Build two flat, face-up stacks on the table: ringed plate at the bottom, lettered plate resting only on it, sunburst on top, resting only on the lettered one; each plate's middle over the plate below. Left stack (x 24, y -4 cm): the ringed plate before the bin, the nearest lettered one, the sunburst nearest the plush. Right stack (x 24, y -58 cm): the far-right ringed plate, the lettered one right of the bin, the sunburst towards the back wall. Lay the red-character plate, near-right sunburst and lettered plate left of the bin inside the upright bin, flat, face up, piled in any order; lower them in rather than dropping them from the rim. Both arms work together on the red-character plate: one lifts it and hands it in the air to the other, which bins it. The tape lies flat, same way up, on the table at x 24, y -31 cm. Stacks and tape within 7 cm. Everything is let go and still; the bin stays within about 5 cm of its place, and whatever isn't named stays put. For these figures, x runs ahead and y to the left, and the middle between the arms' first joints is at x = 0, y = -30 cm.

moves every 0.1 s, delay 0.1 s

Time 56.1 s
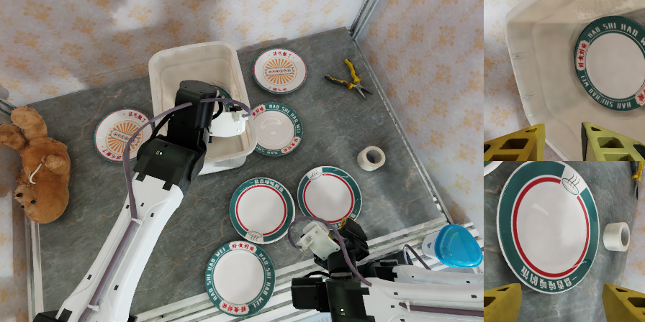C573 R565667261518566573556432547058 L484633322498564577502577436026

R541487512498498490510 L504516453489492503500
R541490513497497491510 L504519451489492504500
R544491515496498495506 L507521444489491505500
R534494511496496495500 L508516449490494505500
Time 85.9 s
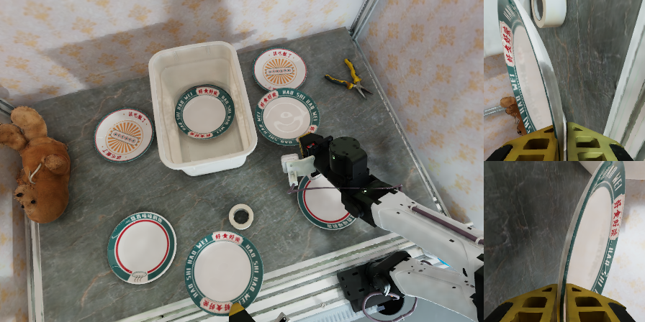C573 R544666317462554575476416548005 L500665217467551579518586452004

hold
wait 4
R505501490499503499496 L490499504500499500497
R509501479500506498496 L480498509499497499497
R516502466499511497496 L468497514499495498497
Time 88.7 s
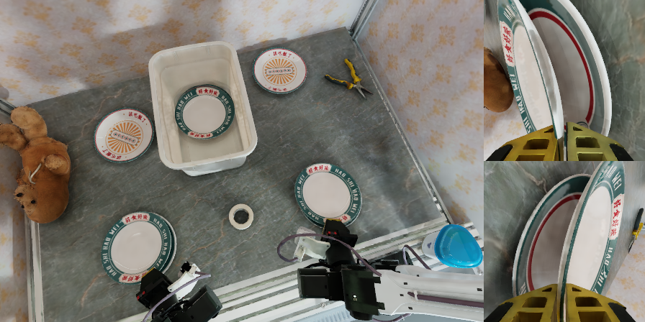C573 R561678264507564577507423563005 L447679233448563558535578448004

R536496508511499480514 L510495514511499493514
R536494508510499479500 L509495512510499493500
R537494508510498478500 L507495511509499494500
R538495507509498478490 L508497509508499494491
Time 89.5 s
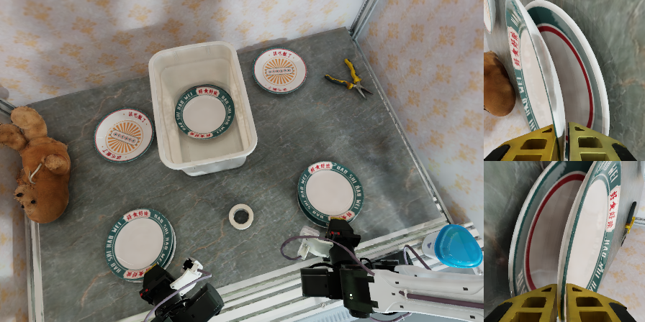C573 R566679265511557581501418558006 L449678236450560563538580454006

R516493502502499489500 L502499501
R512493501502499491514 L501499500501500499512
R509493500502499493513 L502499498500500499512
R505493493500499495515 L505498492499500500516
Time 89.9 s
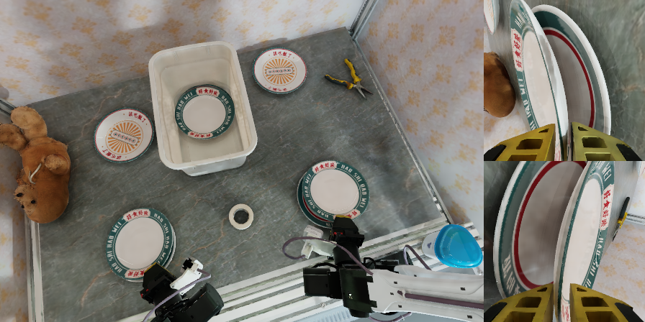C573 R569677266514553584495416554018 L449678237450559564539581456017

R501493486499500497508 L508497486498500501509
R498488480499501498509 L512493478496500502509
R497484475498503500500 L512488474495499503500
R500484485496504502500 L505484483495500502500
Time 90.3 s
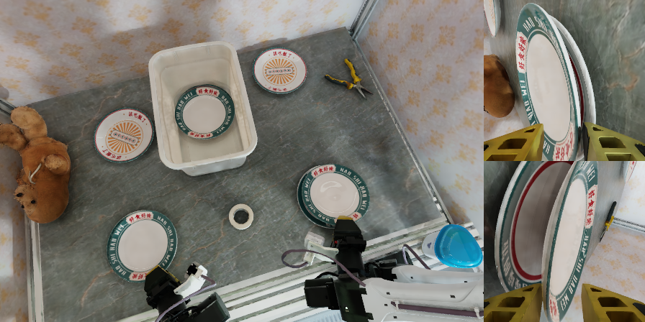C573 R567673262509548587489414549030 L455676234453558566539581456029

R506486497494506501500 L495484492494501503500
R509490516492506500500 L485486509492502504500
R504491529492504499500 L483487523492505504500
R497494531493499498500 L487491527491508505500
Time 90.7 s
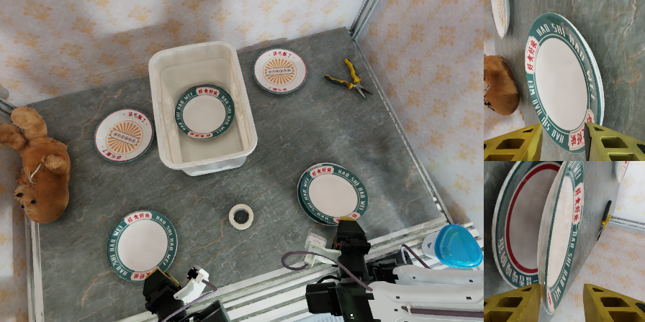C573 R569668266514552585497415552030 L451671236452559565542581459029

R488498534495494497500 L494496532491512504500
R482501537495490497500 L497502535490515504500
R477501543495490500500 L498503540490515502500
R472499535496489503500 L506503534492516499500
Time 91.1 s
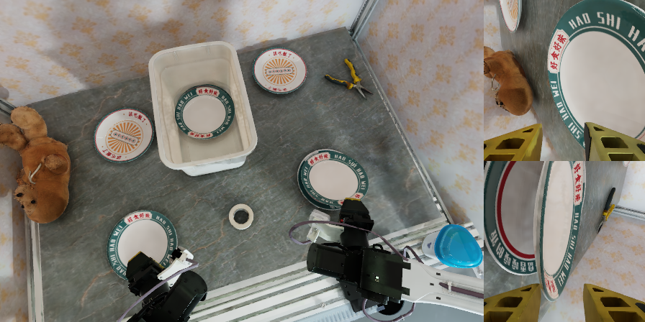C573 R573667277521553582493417555031 L443668245448559562538581455029

R466498537497487506500 L509502537494518497500
R463498541497487509500 L509503542495518497500
R465501547496488511500 L504502548495516496500
R464500539496487511500 L510500542497516495500
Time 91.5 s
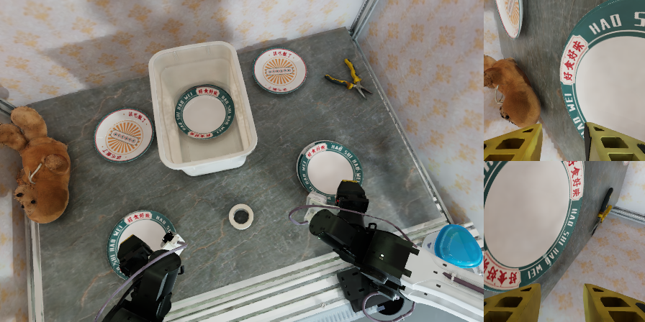C573 R572668287524554581490419558031 L437669253450562560535578448029

R459496542498486514500 L512493547500517494500
R457490548500486516500 L511490553502518493500
R457488556501487517500 L506490558501517493500
R459486548503487516500 L509491549502516494500
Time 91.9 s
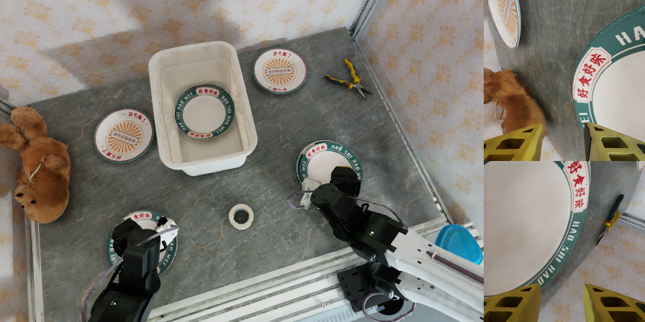C573 R570670295524559577488423562031 L434669261453565560533576444029

R457485549504486516500 L511491550502518494505
R457486552504486516500 L509493552502519494505
R459486559503487516500 L502495558501519494500
R461485550504487516500 L507494549503518494500
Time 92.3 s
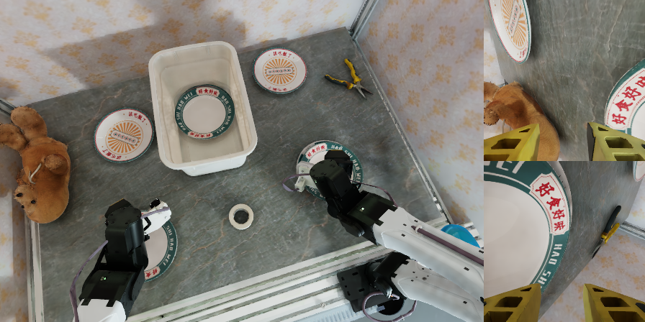C573 R566672308521562575488425565031 L428669274458567561531574440034

R459485550505486516505 L507496549503520494500
R458488552504486516505 L506500550502522494500
R457490559503486516500 L500503556501523494500
R460488550504487516500 L505501547502521495500
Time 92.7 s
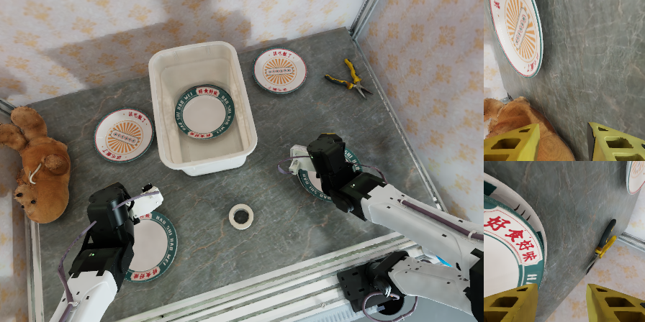C573 R562673319518565574489427567035 L422671284465570562527571436034

R459488549505487516500 L509501541503522495500
R457490550504486515500 L510504537503522495500
R456493557503486515500 L506508539503522494500
R460491548503487515500 L507506534503519495500
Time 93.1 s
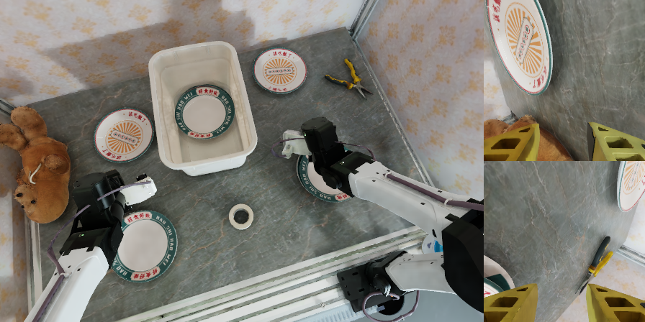C573 R557674331513567573490428569035 L419674292472572564521570431034

R460490547503487515500 L513500527504517495500
R460492545502487514500 L517495521505515495500
R460495546501487513500 L517494519505513495500
R464497540500487512500 L515494518505511495500
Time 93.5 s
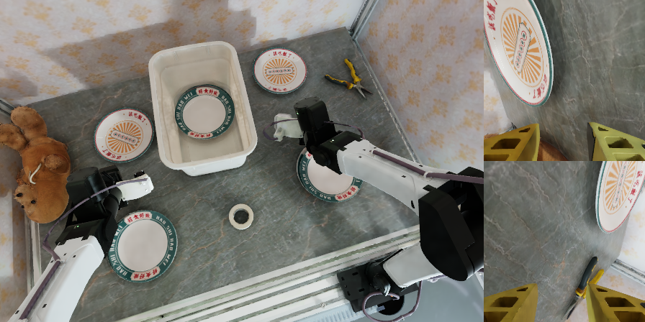C573 R551674342509568573492428568035 L418676294476572565518569430034

R469497529500487511500 L514494517505510495500
R471496525500488511500 L514495517505510495500
R471496524501488511500 L513496514504509496500
R471495525501489511500 L511499509503507496500
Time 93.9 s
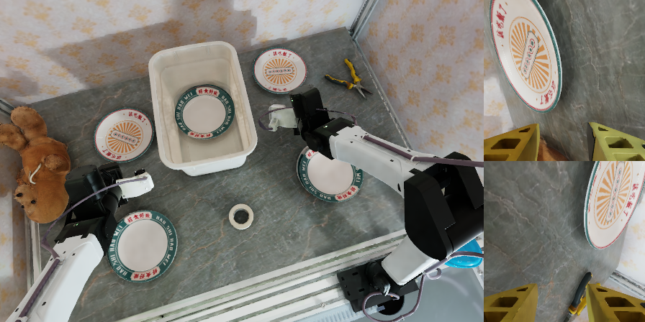C573 R548675347506570571492429570035 L419674297480570568515571431034

R472495524501489511500 L509500505501505496500
R474495522501489510500 L506500503501503497500
R474495521502489510500 L504500501
R474495521502489510500
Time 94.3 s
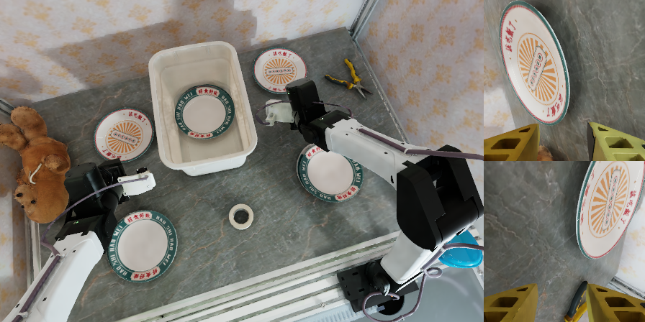C573 R546675351505571570491430571035 L421674299485570570514572432034

R474496521502489511500
R475495519502489511500 L500501498
R477494516502490511500 L499501498
R477493514502490510500 L499501499
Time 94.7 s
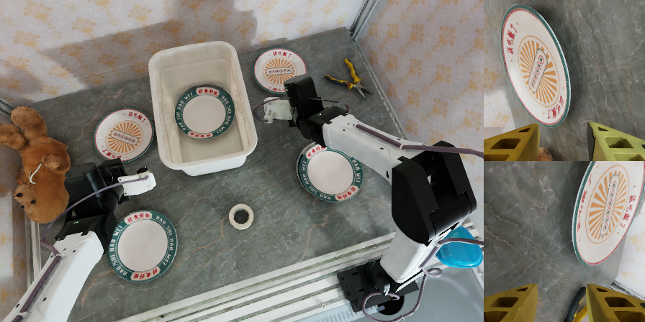C573 R545676352504572570491431572035 L422674299486570570514572432034

R477493514503490510500 L499501499
R477493514503490510500 L499501498
R477494514503490510500 L500501499
R479494513503491510500 L499501499
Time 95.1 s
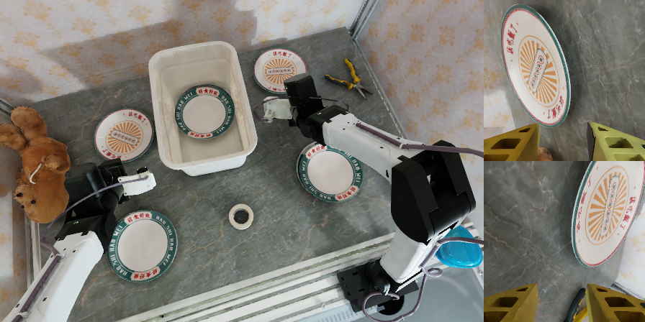C573 R544676353503572569491431572035 L422674299486570570514572432034

R481493510503492509500 L499501499
R484493507503494508500
R486495505502495506500
R490497503501496504500
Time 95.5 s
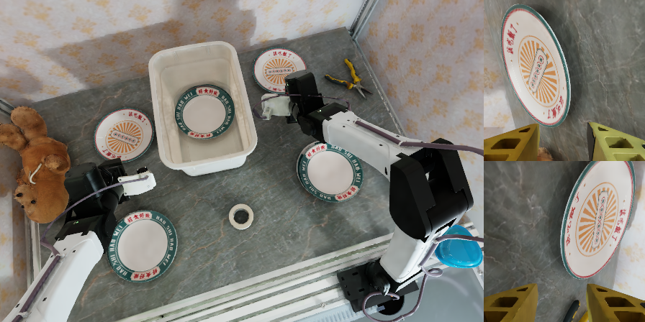C573 R541674356495571571491429570035 L422674299486570570514572432034

R494499501501498503500
R498501499
R500502498
R502503497
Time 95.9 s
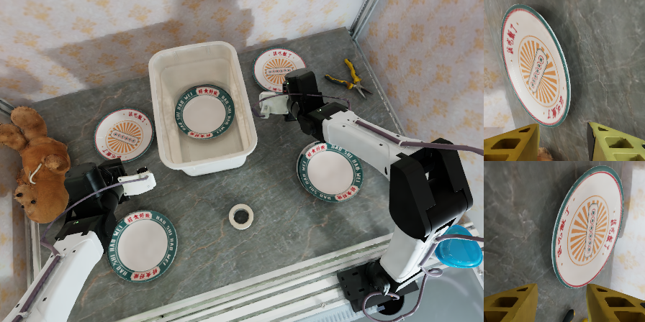C573 R539673357491569572492428569035 L422674299486570570514572432034

R502504497
R502504497
R502503497
R502510502 L499507504
R502516507 L498512509
R501522512 L497517515
R502523516 L496515521
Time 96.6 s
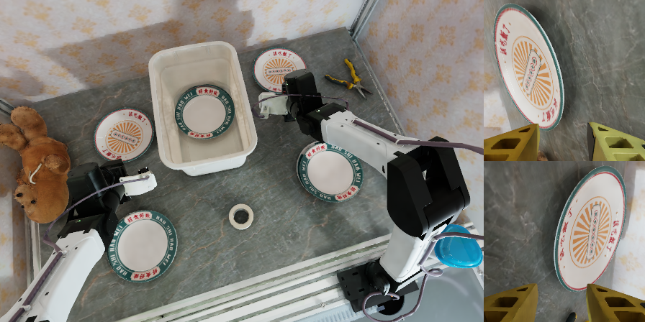C573 R539678357492571570491429570035 L422679299486572568515569429034

R500514522 L495507527504500501500
R497505527 L495502530505500501500
R495498529504499501500 L495500530505500501500
R495498528503499501500 L495500529504500501500
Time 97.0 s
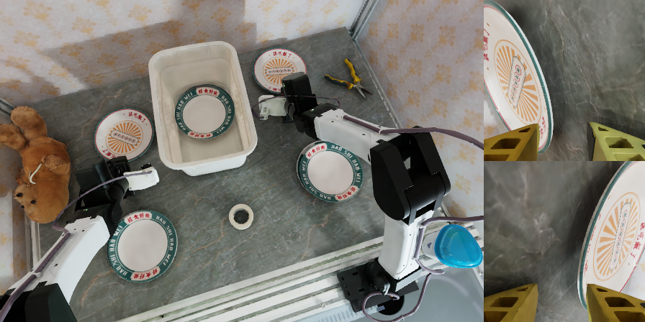C573 R539685362494572569492430571035 L420684305486572568515569429034

R496499526 L496499527504500501500
R498501524 L496499526503500501500
R499501515 L497498519
R500501507 L498496513
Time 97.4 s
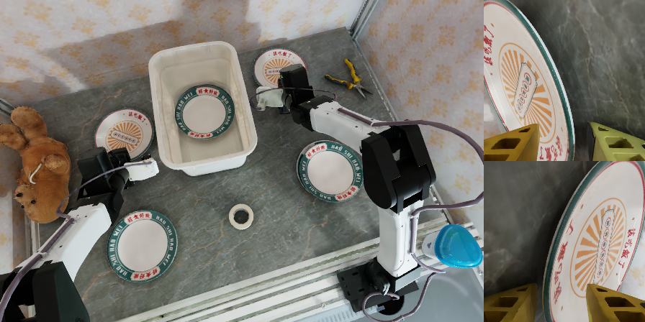C573 R538685369493569572493428569035 L419685311486571569515570430034

R500501501498499499465 L499497506502500500466
R500502501498499499465 L500497505501500500466
R500500502499499499486 L500496506502500501485
R502508496496500498495 L501502500499500500494
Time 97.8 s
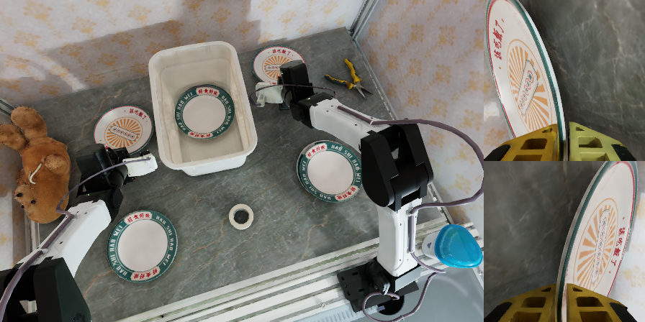C573 R537682372491566574493425566005 L418683314485568571514573433006

R504514492494500498500 L502505498498501500495
R504514492494500498500 L502505497497501499495
R504513492494500498500 L502505497
R503512493495500498496 L502505497
R503512493495500498496 L502506497
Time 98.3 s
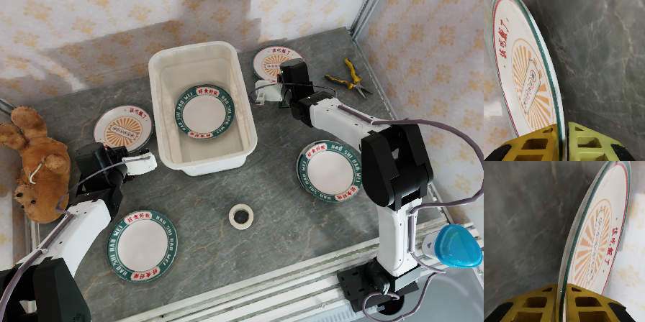C573 R537682372491566574493425566005 L418683314485568572514573433005

R503504493499500499496 L502499496501500500495
R503497492503500499496 L502492495505500501495
R505481486508500499496 L503476488510500502495
R506465479512500500496 L504460482515500503495
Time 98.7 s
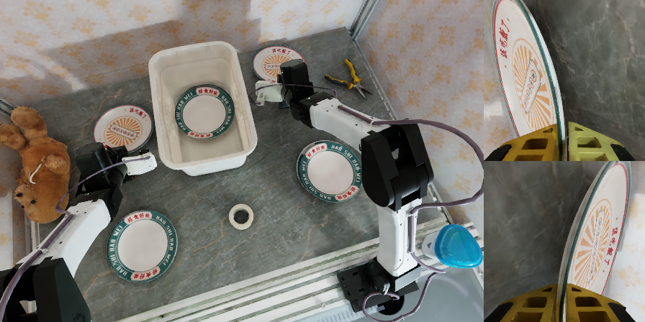C573 R537683372491565575493424565005 L418683314484567572514574434005

R507449473513501500496 L506445475516500503495
R506434476516501501496 L506434476517500503496
R503437490517502502496 L503439490517500503496
R497439502518502504496 L500441504518500503497
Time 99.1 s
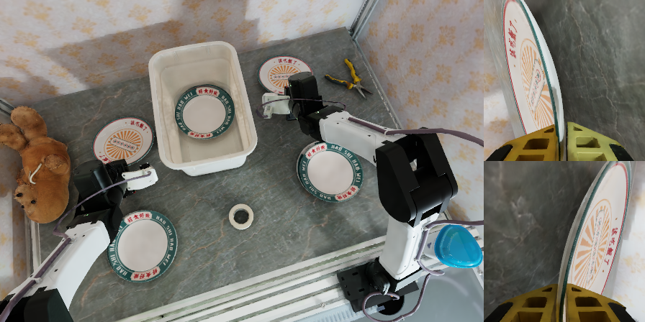C573 R542682361493567574489426566005 L420680303484567572514574434004

R493441513519502505496 L499444515520500503497
R492441515519502505496 L498446517520500503497
R492441515519502505496 L498446517520500504497
R492441515519502505496 L498446518520500504497
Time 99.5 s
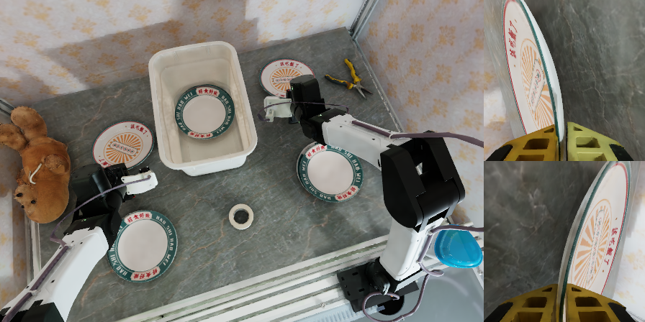C573 R543681359493568573488427567005 L421679301484568571514573433004

R493442515519502506496 L498447518520500503497
R493442517519501506496 L498452518519500503497
R494446520519501507496 L499462517516500503497
R495455519517501506496 L499473514513500502497
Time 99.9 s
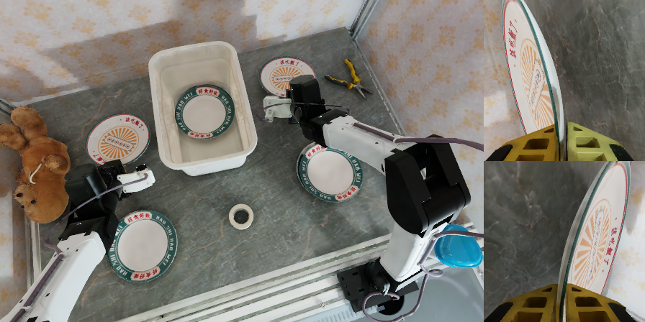C573 R543675358494565576489424564005 L420670303483561578512579440004

R494468518514501505496 L499483511509500501497
R495480514510500504496 L500488509507500501497
R495486511508500504496 L500490507505500501497
R495489510506500503496 L501493505504500500497
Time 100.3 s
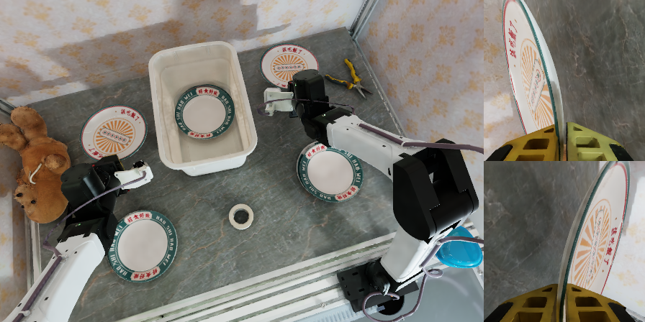C573 R542669361493559581491419558005 L420667305483556581511583445004

R496491508505500503496 L500496503
R497494506503500502496 L500499501
R498497504 L500500500
R498499503
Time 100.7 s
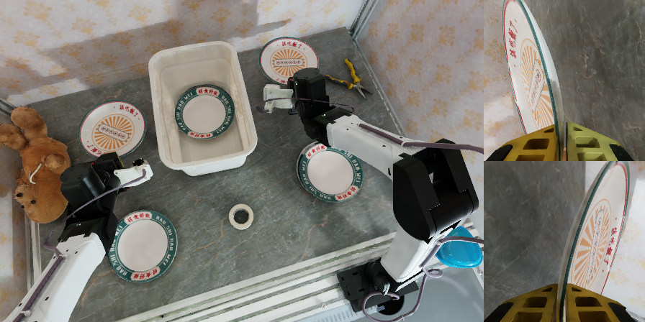C573 R541667362492555583493416555005 L420666306482554582511584447004

R499500502
R499501502
R499501501
R499502501
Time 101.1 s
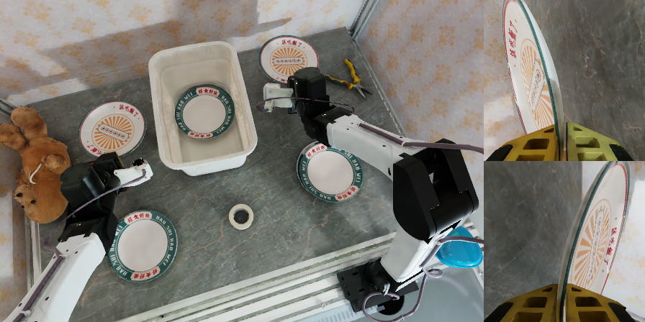C573 R541666363491554584493416554005 L420666306482554582511584447004

R500504500
R500504500
R500505499
R500505499
R503505487499501500496 L501502487499498501497
R506505475499502499496 L503503475499496502497
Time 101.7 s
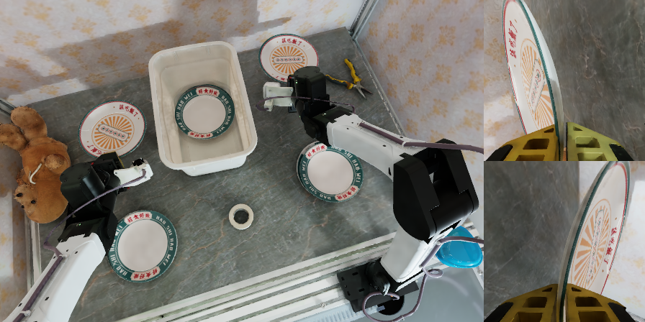C573 R541666363491554584494416553005 L420666305482554582512584447004

R509505461499504499496 L505502462499493502497
R512501450499506498496 L505497460500491503497
R514490450502507499496 L504494460501489503497
R512482466504507500496 L500494473502491503497
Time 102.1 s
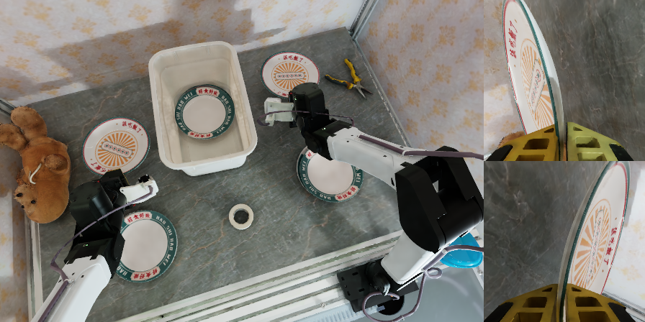C573 R543672350495559581492419558005 L424667292477556580513583446004

R514482468505508500496 L500497471500489503497
R517487464504509500496 L501501467499487503497
R520495452502510498496 L505503458498485503497
R517498460501508498496 L501504465497487502497
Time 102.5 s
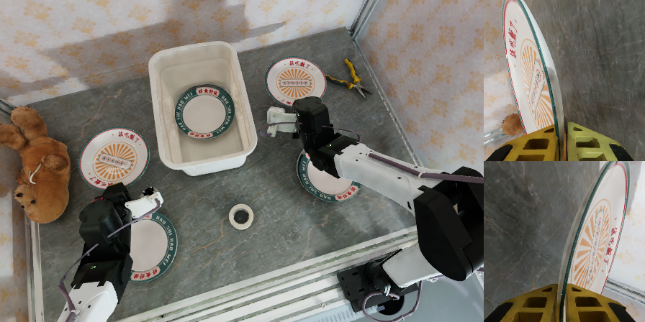C573 R545667340498556583495417555005 L428665282470553579515585449004

R517498461501509498496 L499506464495486503497
R519499458500511497496 L499508460494485503497
R523501450499513496496 L504510451493485503497
R521502458499511496496 L500511459493487503497
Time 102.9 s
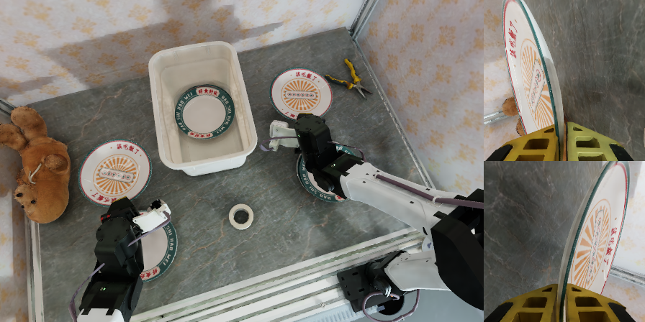C573 R547666330502554584499416554005 L433663273463552577519585451004

R524507457498513495496 L497512458493486504497
R528511453496515493496 L496514455492486505497
R529514444495517492496 L499514447492486505497
R529513452495515492496 L495513456492488505497
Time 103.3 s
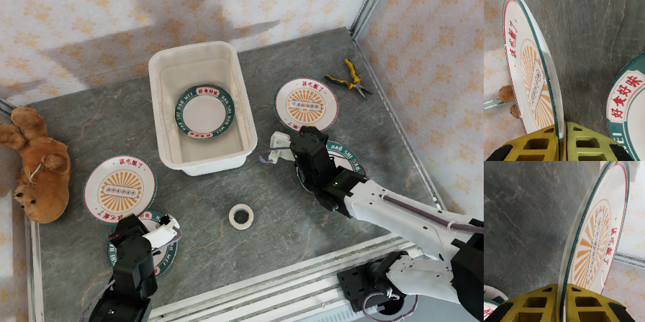C573 R547664321507553585504415552005 L438663264460552575522585452004

R532512452496514491496 L491514455492487506497
R536512450496514490496 L491516451491486508497
R537512442496514489496 L494516443490486509497
R535511452496512488496 L489514453490487509497
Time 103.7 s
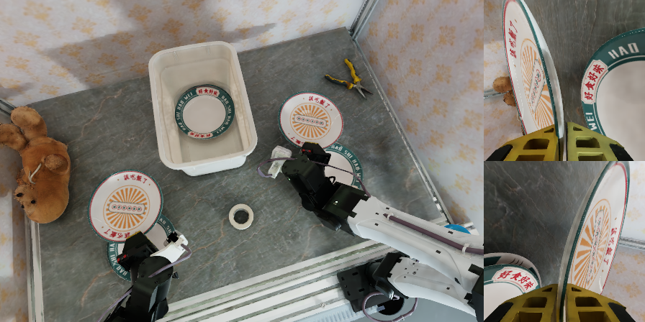C573 R548664308513554583510416553005 L445664253459554573526584453004

R538511452496512487496 L482513455491485511497
R542511450496512486496 L480509457493485512497
R544509443496511485496 L484505456494486514497
R543508452497509484496 L482501465495487514497
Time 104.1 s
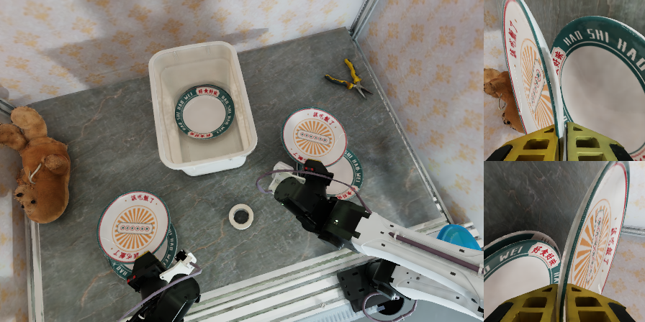C573 R549665298515556581514417554005 L448669243457559568531581450004

R548508453498510483496 L477500475497487516497
R550507452499510481496 L473500481499488516497
R551505446499509480496 L475502484499490518497
R550502458501508480496 L475499487498493519497
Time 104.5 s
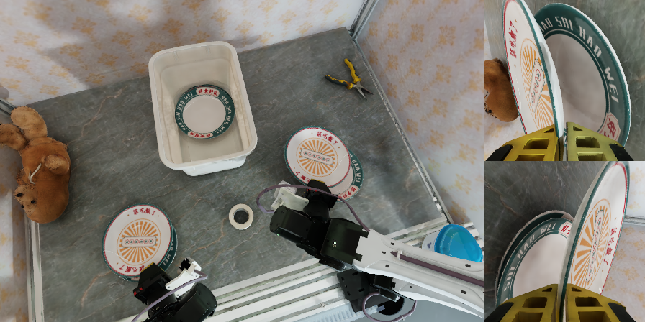C573 R550667282516560578518420558005 L450673237454562563539578451004

R552500461502509479496 L474501489498495520497
R552499461503509478496 L473502490498497520497
R550498464503507477496 L473504490497498521497
R548501473503507477496 L473502490497499521497
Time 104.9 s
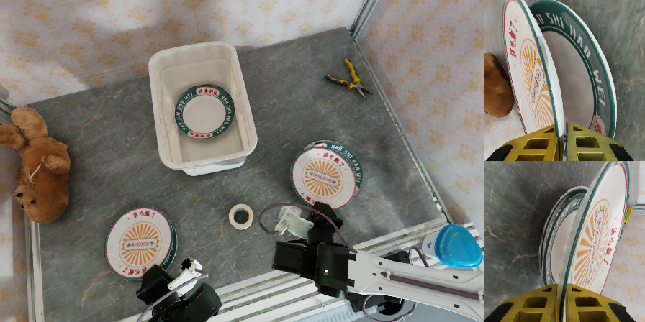C573 R553671270520562576521421558005 L449676236452563561541578453004

R548503484503507478496 L474497492497499521497
R546507492503505476496 L475495492497500521514
R544508496503502476496 L474495492496500521500
R544502499504500475496 L474495490496500521513
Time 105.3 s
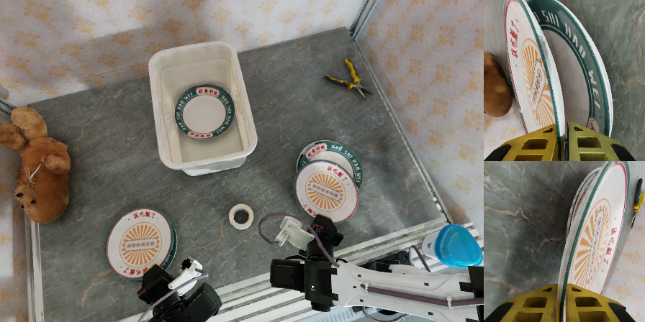C573 R555676266525563574526422557005 L449676237451561562541579455016

R543497500504499476496 L475496488494500521500
R542494500503499477514 L480493483494500520509
R542494500502499477500 L485490479495501518508
R541494499502499476512 L491483475495501516508
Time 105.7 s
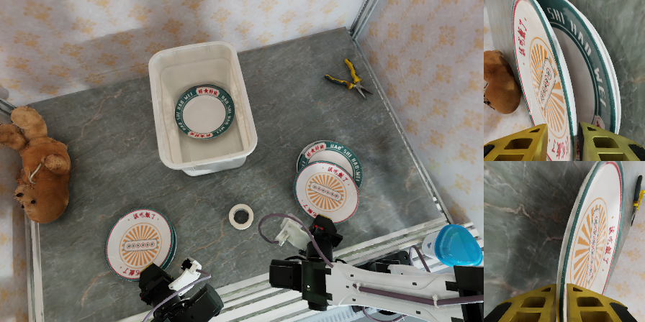C573 R555676266525561575526421555017 L449676235449558563535582454025

R541493498501498476500 L494475474497500515500
R535490492501498477509 L493465477494501511512
R527485487501498479509 L487460479490502509510
R521478481501499480508 L482454479486504507517
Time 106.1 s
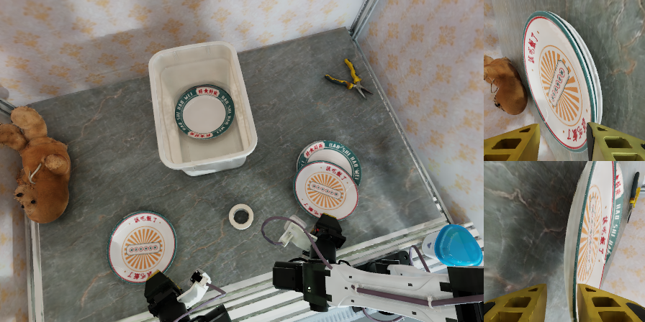C573 R558677264527558577521418554026 L455669232452557567533582454038

R518472478501501481500 L483452477482508507512
R519474484500503483500 L481467478481508511507
R525468491494501484510 L479476478480508514507
R531461497489498485510 L479481478480508516507
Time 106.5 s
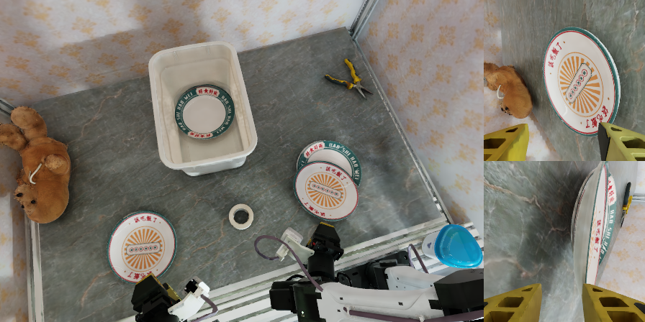C573 R555673259524557579519418553034 L456657230462563568537577449052

R529455498486495487516 L481485481482506514500
R527456498485493487511 L481490483486505513500
R529465498486492483506 L479498484487503513500
R531473498487492480500 L479500485488502513500
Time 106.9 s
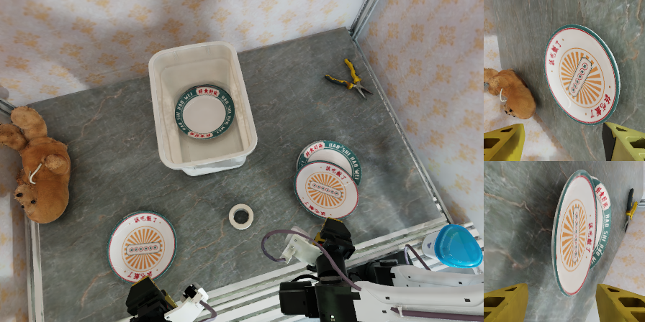C573 R554662259514566573524426563049 L457653229464566565534575443055

R531481497489494480500 L481499486489502512500
R529483497490495481507 L481499487490501512500
R528485496491495482507 L482498488492501511500
R527485496491495484500 L484498491494500509500
